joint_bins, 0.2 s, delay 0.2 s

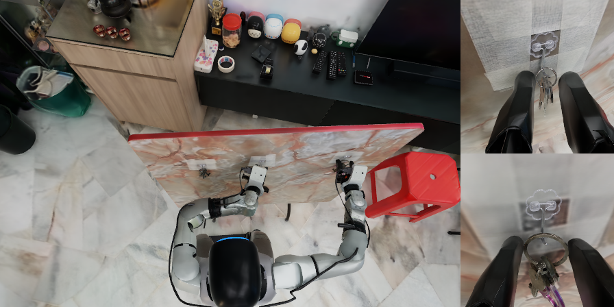R joints -20 -86 41 29 98 -6 16, 347 -423 471, 91 -11 -39, -13 -99 -1, 33. L joints -72 12 -66 0 -93 20 71, 348 -111 468, 82 -32 -48, -36 -93 1, 17. Camera 53 17 1440, 35 -2 -94, -5 -100 0

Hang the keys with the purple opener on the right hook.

128 127 128 128 128 128 128 79 128 128 129 127 127 128 128 5
